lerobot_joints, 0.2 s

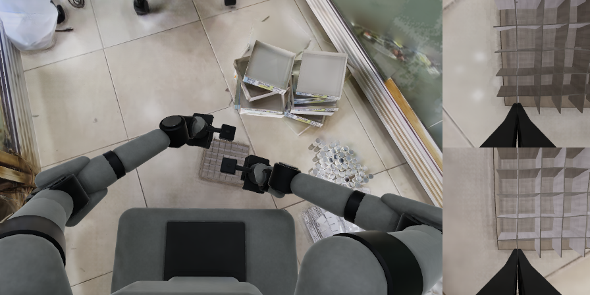R joints -26 54 -72 -110 7 37 -20, 303 -106 64, 10 32 -94, 98 -18 4, 0. L joints -27 22 -59 -85 -27 30 -56, 424 12 67, 0 -25 -97, -98 18 -5, 0. Camera 123 -39 944, 30 1 -95, 2 -100 0
{"right_j1.pos": -26.4, "right_j2.pos": 53.9, "right_j3.pos": -71.5, "right_j4.pos": -110.2, "right_j5.pos": 7.0, "right_j6.pos": 36.9, "right_j7.pos": -20.4, "right_grip.pos": 0, "left_j1.pos": -27.5, "left_j2.pos": 22.4, "left_j3.pos": -59.0, "left_j4.pos": -85.0, "left_j5.pos": -27.3, "left_j6.pos": 30.0, "left_j7.pos": -56.4, "left_grip.pos": 0}

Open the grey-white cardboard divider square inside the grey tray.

{"right_j1.pos": -25.6, "right_j2.pos": 53.8, "right_j3.pos": -71.7, "right_j4.pos": -110.2, "right_j5.pos": 6.4, "right_j6.pos": 36.5, "right_j7.pos": -19.2, "right_grip.pos": 0, "left_j1.pos": -27.1, "left_j2.pos": 22.8, "left_j3.pos": -59.3, "left_j4.pos": -85.5, "left_j5.pos": -27.3, "left_j6.pos": 30.2, "left_j7.pos": -55.8, "left_grip.pos": 0}
